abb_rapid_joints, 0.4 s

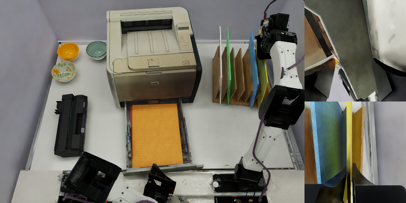R joints -13 117 117 -51 8 -13, 494 -440 196, 57 -25 -78, -12 -97 23, 5. L joints -116 107 56 -50 -56 -12, 25 33 52, 79 -27 -55, -52 19 -84, 65. Camera -167 46 958, 50 0 -87, 0 -100 0
T_ROB_R: MoveAbsJ [-13.3,117.5,117.5,-51.4,8.1,-13.4], vmax, fine, tool0;
T_ROB_R: g_MoveTo 4.5;
T_ROB_L: MoveAbsJ [-115.7,107.1,56.1,-49.6,-56.1,-11.5], vmax, fine, tool0;
T_ROB_L: g_MoveTo 65.4;

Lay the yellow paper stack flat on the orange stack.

T_ROB_R: MoveAbsJ [-13.7,104.7,121.9,-69.8,6.2,-10.2], vmax, fine, tool0;
T_ROB_R: g_MoveTo 0.0;
T_ROB_L: MoveAbsJ [-117.1,106.6,55.8,-48.6,-53.0,-12.4], vmax, fine, tool0;
T_ROB_L: g_MoveTo 63.1;
